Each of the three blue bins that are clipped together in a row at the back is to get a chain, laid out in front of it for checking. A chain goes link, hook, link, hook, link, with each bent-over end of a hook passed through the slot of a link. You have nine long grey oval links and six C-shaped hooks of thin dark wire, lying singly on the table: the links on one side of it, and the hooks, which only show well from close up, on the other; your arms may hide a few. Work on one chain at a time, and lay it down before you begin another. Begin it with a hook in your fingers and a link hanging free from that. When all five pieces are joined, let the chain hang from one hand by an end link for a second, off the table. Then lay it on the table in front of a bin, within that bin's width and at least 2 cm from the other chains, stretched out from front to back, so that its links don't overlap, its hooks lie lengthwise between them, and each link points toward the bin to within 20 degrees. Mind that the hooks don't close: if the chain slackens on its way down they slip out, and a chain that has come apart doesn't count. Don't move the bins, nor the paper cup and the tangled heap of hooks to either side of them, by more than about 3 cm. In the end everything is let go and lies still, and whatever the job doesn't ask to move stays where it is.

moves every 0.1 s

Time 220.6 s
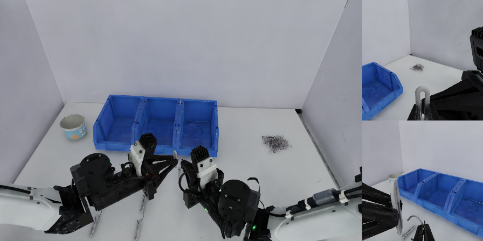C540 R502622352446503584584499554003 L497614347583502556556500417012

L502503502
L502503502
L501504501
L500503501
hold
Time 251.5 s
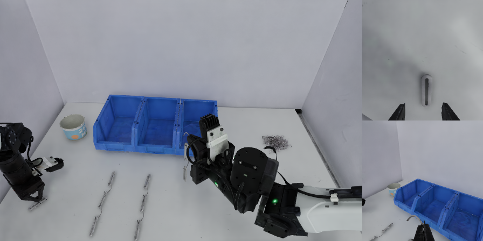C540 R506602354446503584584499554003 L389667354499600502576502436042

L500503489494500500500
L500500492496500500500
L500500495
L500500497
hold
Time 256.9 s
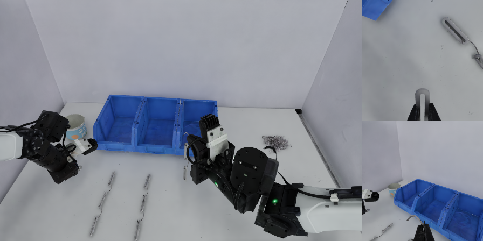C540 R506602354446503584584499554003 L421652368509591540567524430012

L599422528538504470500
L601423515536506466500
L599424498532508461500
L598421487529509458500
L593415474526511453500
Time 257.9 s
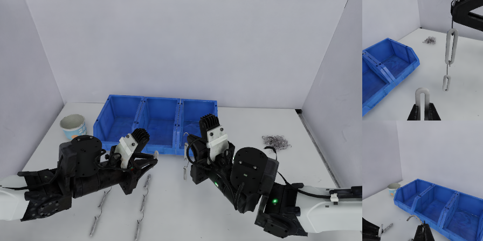C540 R506602354446503584584499554003 L486616349576527559558510419012

L542435484508507467500
L535451496505504475500
L526459504504501481500
L522456506505500484500
L516452505506500484500
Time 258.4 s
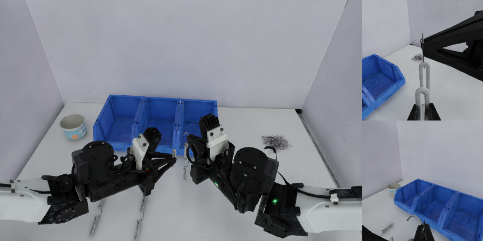C540 R506602354446503584584499554003 L497612348582515555556503417012

L512454503505500486500
L508459501505500487500
L507462500504500489500
L506464500504500489500
L506465500504500489500
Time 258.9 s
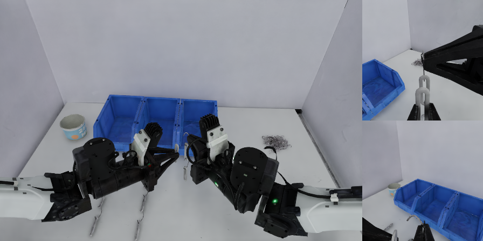C540 R506602354446503584584499554003 L498608349582511556556502417012

L505468500504500490500
L503478499503500493500
L501490500501500497500
L500497500
hold
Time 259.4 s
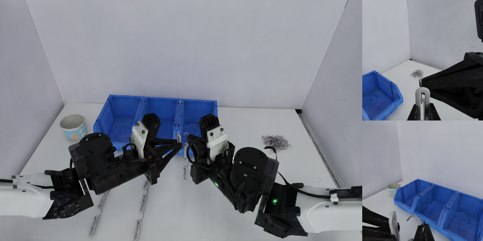C540 R506602354446503584584499554003 L500601349583502556556500417012

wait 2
L499502500
L499499500
L499496500
R501500500 L499489500
L499483499
L499480499
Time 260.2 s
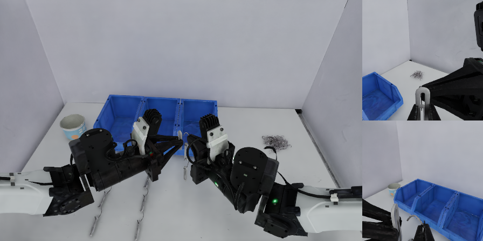C540 R506602354446503584584499554003 L500598349583502556556500417012

L499479499
L501488501
L503496502
L503503502
L503506502
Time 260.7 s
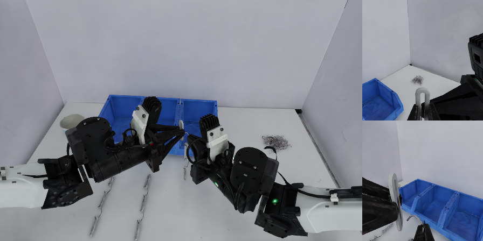C540 R506602354446503584584499554003 L501591350583500556556500417012

L503508502
L502509502499500503500
L502510501499500503500
L502510501499500503500
L502510501499500503500
L502509501
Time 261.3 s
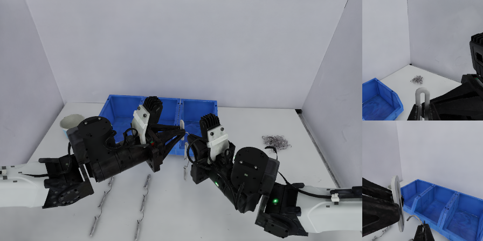C540 R506601354446503584584499554003 L501592350583501556556500417012

L501507501
L500504500
hold
hold
hold
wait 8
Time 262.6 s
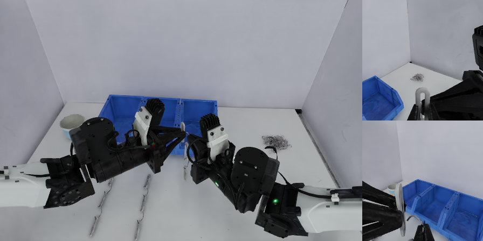C540 R506601354446503584584499554003 L502593350583503556556500417012

R501501499 L500500500
L501500501
L502500501
L503500502
L503500502
L504500503
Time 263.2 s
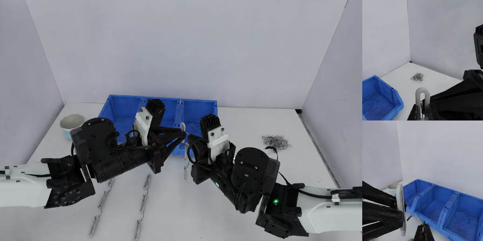C540 R506601354446503584584499554003 L502594350583503556556500417012

L503498502
L503496502
L502495502
L502495502
L502495502
L502495502
L502494501
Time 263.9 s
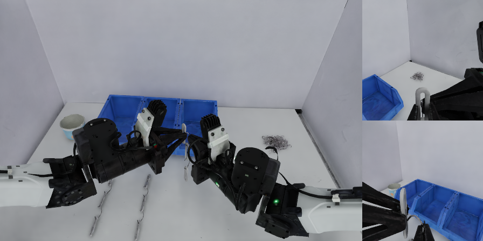C540 R506601354446503584584499554003 L502595351583504556556500417012

L501494501
L500496501
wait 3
L500498500
L500498500
L501495501
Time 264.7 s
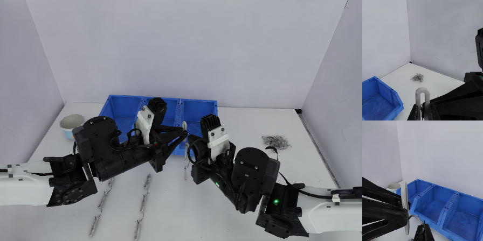C540 R506601354446503584584499554003 L503593351583503556556500417012

L501494501
L501494501
L502498501
L502501502
L502500502
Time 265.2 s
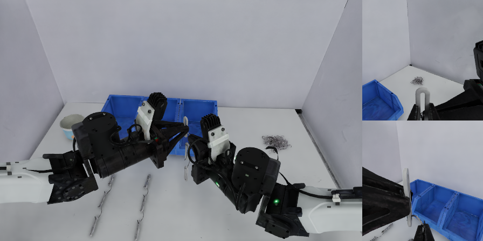C540 R506601354446503584584499554003 L503590351583501556556500417012

L502499502
L501500501
L501500501
L501501500
L500501500
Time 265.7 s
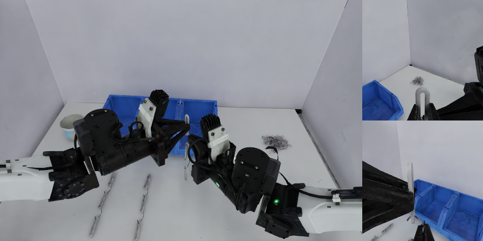C540 R506601354446502584584499554003 L504589352583502556556500417012

hold
hold
hold
R500501500500500500507
R500501500500500500507
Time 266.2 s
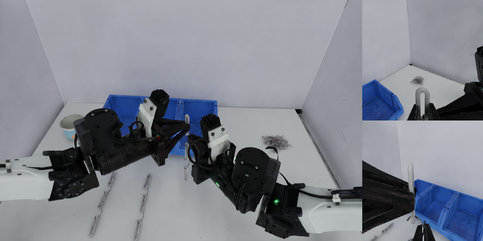C540 R506601354446503584584499554006 L504589352583503556556500417012

R500501500500500500505
hold
hold
hold
R500500499 L500497500
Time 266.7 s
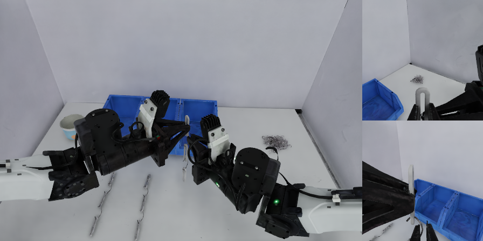C540 R506601354446503584584499554009 L504590352583503556556500417012

R501500498 L500495500
R504500495 L500495500
R507499493 L500497500
R508501490500500501528
R508502487500500502528
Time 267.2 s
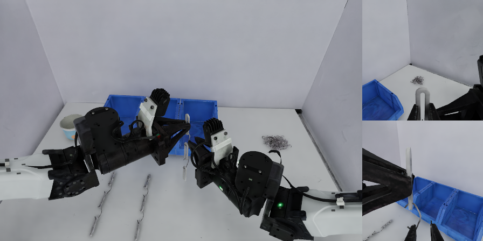C540 R508604352446504584584498554026 L504589352583503556556500417012

R505515488500500502519
R503525492
R500533496501502503500
R497538499501502504500
R495542500501502504500
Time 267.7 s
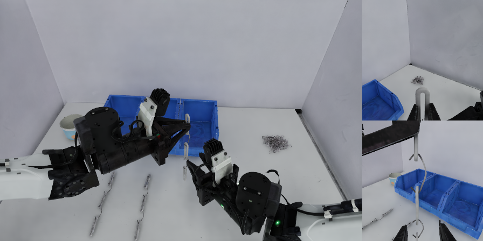C540 R509617349445507583583496555036 L504589352583503556556500417012

R496540500502502505500
R497535500502502506500
R497532500503502507500
R496525502503502507500
R495519504503502507500
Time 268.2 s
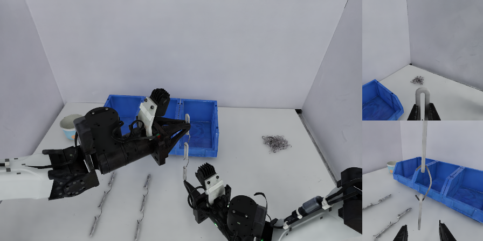C540 R508636349445508583583496555036 L504589352583503556556500417012

R494507507503502507500
R493499510503502507500
R492493513502502506500
R489490515502501506500
R489490515502501505500
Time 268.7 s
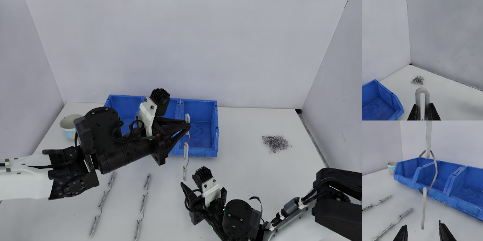C540 R506638350445505583584497555036 L504589352583503556556500417012

R491493514501501504500
R493497511
R494497508
R494498507
R495498507
R495498507
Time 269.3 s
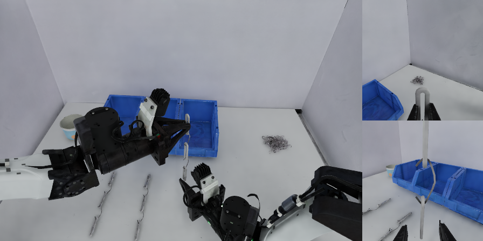C540 R505637352446504584584498554036 L504589352583503556556500417012

R495498507
R496499506
R498499503
hold
hold
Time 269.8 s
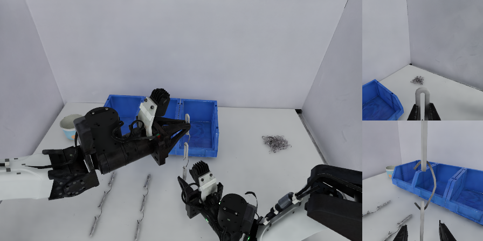C540 R504637353446504584584499554036 L504589352583503556556500417012

hold
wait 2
R500499500501500500469
R500499500501500500469
R500499500501500500481
hold
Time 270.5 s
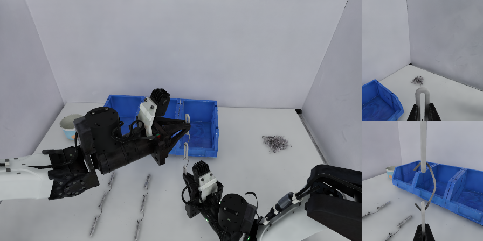C540 R504636353446503584584500554003 L504589352583503556556500417012

hold
hold
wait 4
R501500500 L499500500
R502501499 L498500501
R504501497 L495502503
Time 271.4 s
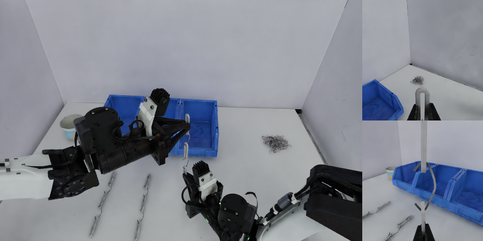C540 R504636353446503584584499554003 L504589352583503556556500417012

R507502496 L493503504
R511503493 L490506505
R514505490 L488510507
R517505488 L487513509498501500500
R517501487 L488512509497501500500
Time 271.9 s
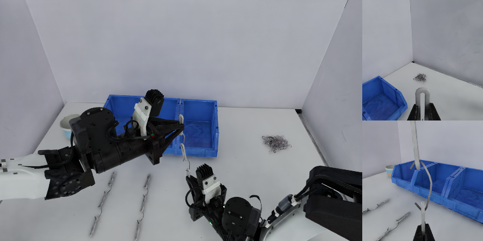C540 R506638352446503584584499554003 L500592354582505557557500418012

R516497485498500501500 L489513510493500500500
R514495482496500501500 L490513511490498500500
R511498479489500502500 L491520513484496501500
R508505476483501501500 L493530516479495503500
R506515473474501500500 L496540519475494505500
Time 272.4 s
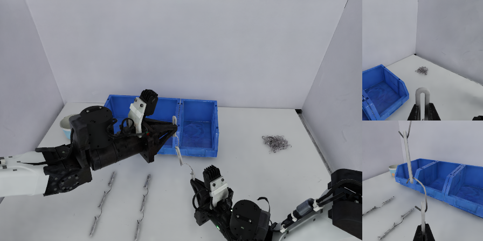C540 R509635347444507583583505556003 L496597358580513559560490421012

R506526472467502498500 L499545522472493506500
R505535472461503496500 L504551523471492506500
R502538472458504495500 L505558523469492507500
R498537473457504496500 L506561521469491507500
R497537471456503496500 L506560520469491507500
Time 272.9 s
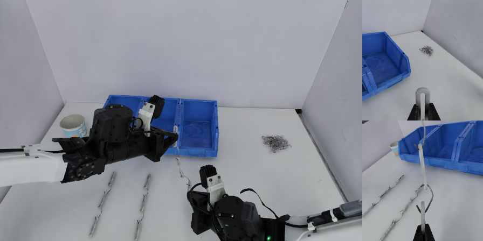C540 R506641339445538574583527548003 L497613366573536558568470433012

R497537470455502495500 L508558518469491507500
R497534469454501496500 L509558516470491507500
R496530471454501496500 L509559513469491507500
R496530473454501496500 L508560509469491507500
R499534478455502494500 L507560507469491507500
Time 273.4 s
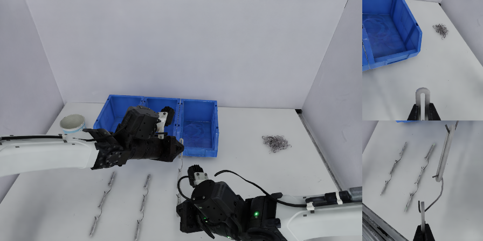C540 R499646332443567548582548531003 L501630372564558550577457453012

R501537479456502494500 L505559505470491506500
R504538479459501494500 L502558503472492506500
R504535480463500495500 L500557501474493506500
R505533482468500496500 L498554500477494505500
R505531483473500496500 L497552499480494504500
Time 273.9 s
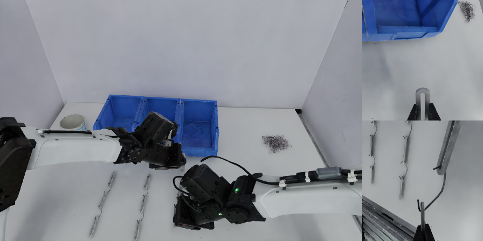C540 R498657330446582518584553509003 L503648373556574537583451473012

R505530484478500497500 L497549498483495503500
R505529486481500497500 L497546499486496503500
R505526489485501498500 L498541500489497502500
R504524492488501499500 L499537501491498502500
R502520493492501499500 L499531502493498501500
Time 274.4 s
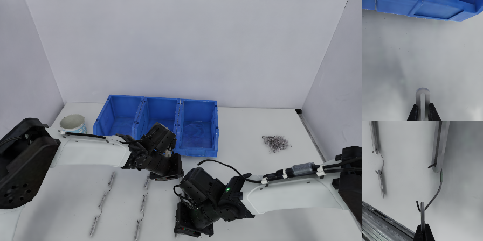C540 R498667328448585503585552501003 L502662372552580530586451483012

R502519494494501500500 L500527502495499500500
R504518494495501499500 L501523502497499499500
R505517494496501499500 L501521502
R508517493496501498500 L500521501
R510517492496501497500 L497524500497500501500
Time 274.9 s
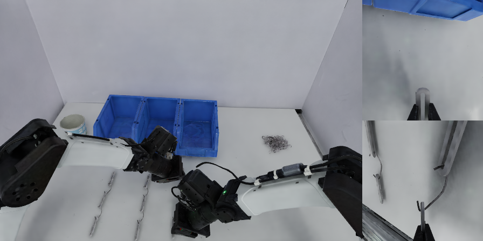C540 R496670329446584503584554500003 L503665373553579530585449484012

R511516491495501496500 L496524499496500502500
R511515490495501496500 L496523498496500502500
R511513490495501496500 L495520498496500501500
R511512491495501496500 L495518498497500501500
R511512491495501496500 L495518498497500501500
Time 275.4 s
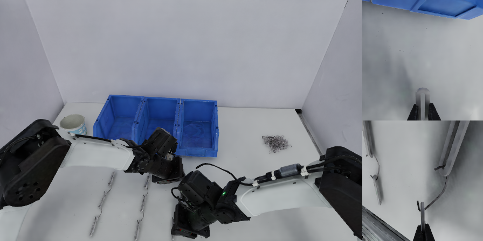C540 R496671329446584502584554500003 L503666373553579529585449484012

R511512491495501496500 L495518498497499502500
R511511491496501496500 L495516499497499502500
R508508493497501497500 L496512499
R505504496498501498500 L498506499
R502501498
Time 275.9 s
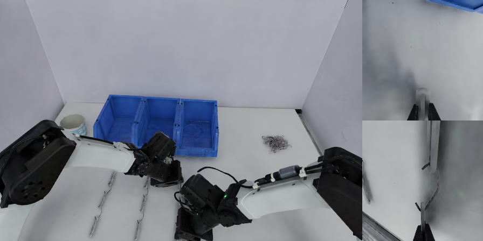C540 R499674327448585500585552497003 L502671373552581528586450486012

R501501498
R501501499
R501501499
hold
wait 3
R500499500500499500507
